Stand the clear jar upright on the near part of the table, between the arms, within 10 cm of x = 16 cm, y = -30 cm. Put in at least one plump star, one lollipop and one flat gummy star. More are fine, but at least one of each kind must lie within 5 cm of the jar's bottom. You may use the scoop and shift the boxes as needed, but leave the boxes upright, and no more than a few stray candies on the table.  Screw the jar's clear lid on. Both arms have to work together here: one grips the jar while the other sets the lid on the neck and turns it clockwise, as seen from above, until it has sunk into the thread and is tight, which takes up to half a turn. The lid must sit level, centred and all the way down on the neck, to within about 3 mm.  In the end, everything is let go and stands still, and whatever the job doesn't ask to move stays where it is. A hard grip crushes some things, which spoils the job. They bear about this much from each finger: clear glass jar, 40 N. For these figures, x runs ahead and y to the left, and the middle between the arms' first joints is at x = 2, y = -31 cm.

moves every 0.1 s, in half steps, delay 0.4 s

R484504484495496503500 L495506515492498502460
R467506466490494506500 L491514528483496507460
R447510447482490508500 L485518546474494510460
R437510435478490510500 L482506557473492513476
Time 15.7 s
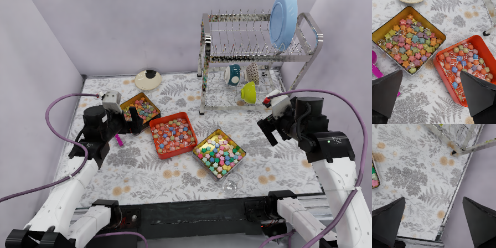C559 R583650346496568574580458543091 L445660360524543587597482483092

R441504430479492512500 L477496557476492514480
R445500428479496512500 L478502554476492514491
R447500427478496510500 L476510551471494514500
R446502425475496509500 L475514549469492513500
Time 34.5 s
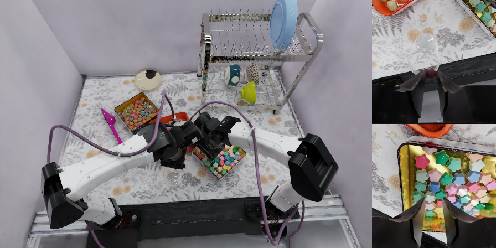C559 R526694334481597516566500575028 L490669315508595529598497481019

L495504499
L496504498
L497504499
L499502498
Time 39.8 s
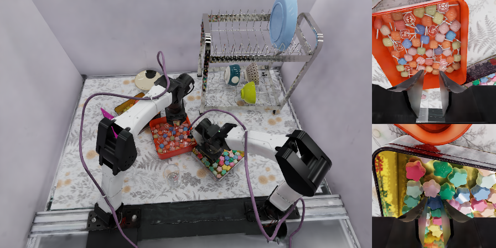C559 R527705335481597515561500579020 L489681366496596526599500516024

R500396496 L509526508498494497500
R506408490 L506520503499494498500
R513422486 L503522498496494500500
R515432482495500496490 L501522497496494500500
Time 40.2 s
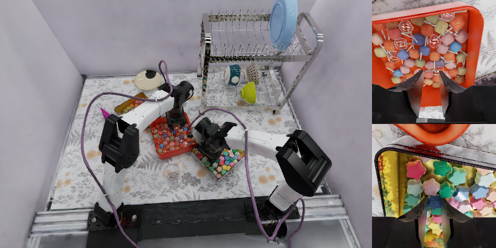C559 R526703335481597515561500579020 L488692367495597524598501517024

R515436482 L500520496494494501500
R512436484 L500518496496496500500
R510438485 L500510496
R511440487
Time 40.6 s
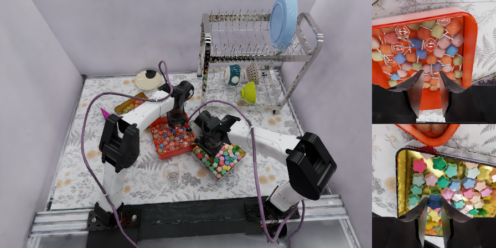C559 R525694336480597516561500579020 L489692369496597526598499518024

R509440488
R509440488 L500496500
R509444488 L500496500
R509450488 L500496500
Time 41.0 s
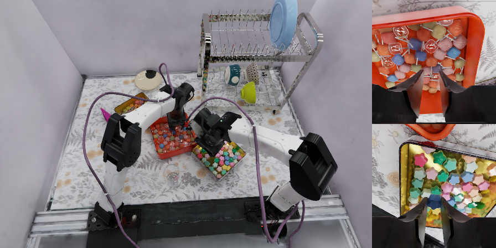C559 R526691336481597514561500579020 L489695368495597524598500520024

R509456488 L500496500
R509458488 L500496500
R507458489 L500496500
R507462492 L500496500
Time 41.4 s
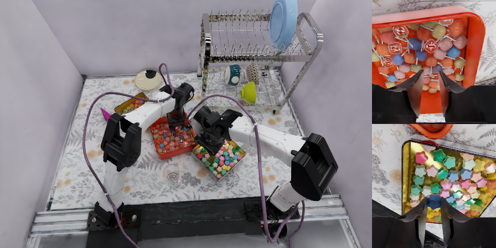C559 R526688336481597514561500579020 L489695368495597523598500520024

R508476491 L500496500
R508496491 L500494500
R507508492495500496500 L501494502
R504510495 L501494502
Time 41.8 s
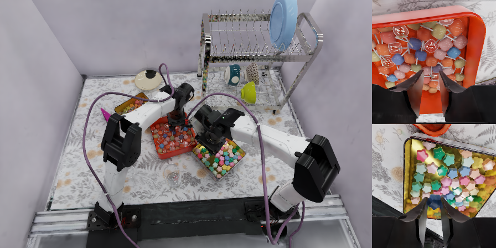C559 R526684336480597515561500579014 L489696368495597523598500520024

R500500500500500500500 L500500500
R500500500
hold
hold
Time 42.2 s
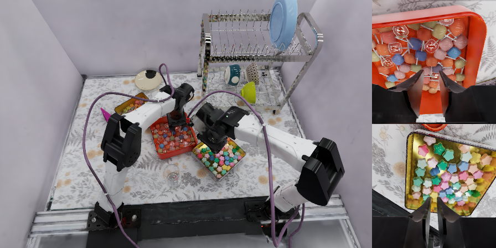C559 R527682334480597515561500579009 L489696368495597523598500520024

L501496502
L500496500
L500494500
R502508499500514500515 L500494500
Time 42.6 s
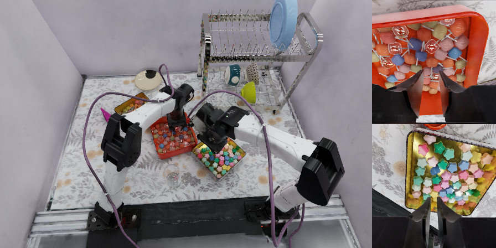C559 R527682334480597515561500579009 L489696368495597523598500520024

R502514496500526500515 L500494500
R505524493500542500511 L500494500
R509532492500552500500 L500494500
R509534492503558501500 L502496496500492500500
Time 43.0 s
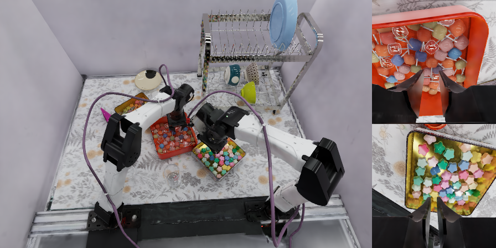C559 R527682334480597515561500579011 L489697368495597523598500520024

R507532496504560500500 L502500492498484501500
R504530500505562501500 L502514492498484501500
R504530500505564501500 L501524490498488501500
R507532500507564500500 L499534491497492502500
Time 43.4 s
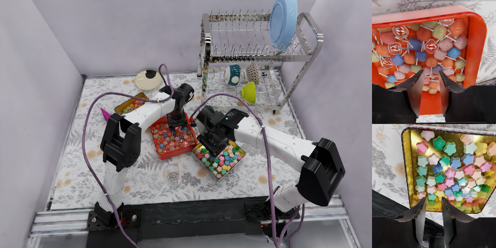C559 R528684332483597515573502569024 L489696368495597524598500520024

R507532500507564500500 L502538496
R505530501507560500500 L506536503
R506528503507556500500 L506542503
R506520506507542500500 L505548501
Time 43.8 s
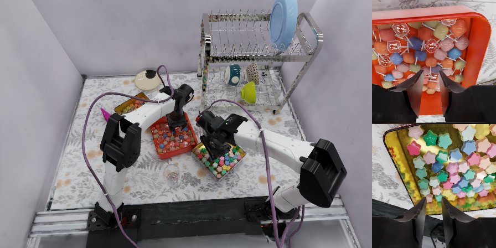C559 R529689330488598517588502547024 L489697367494597523597500526024

R504514507508528498500 L505552501
R503508510508516498500 L505542501
R503506510508510498500 L504536500
R505508509508506498500 L503532498
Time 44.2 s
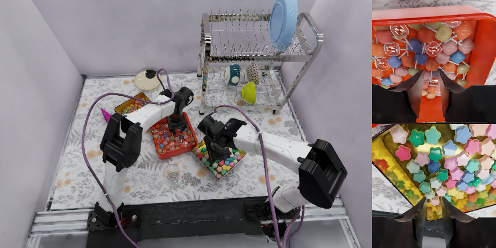C559 R530692328493598520597502523024 L489701367495597523596499527024

R505506509507506496500 L502530496
R506506506505504497500 L501530495
R503504505 L501528495
R502502503 L500528496496500505486
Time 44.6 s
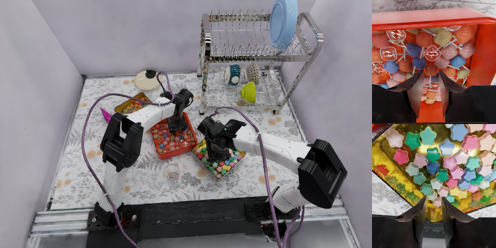C559 R529693328494598521599503516024 L489703367495597524596498527024

L499526494496500505486
L498518497498500504489
L496516498498500504492
L496516498498500504492
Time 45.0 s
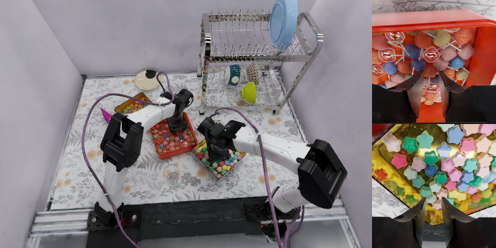C559 R530694329496597523599501514024 L489704368495597524596498527023

L496516498498500504492
L496516498
L496516498
L496490498
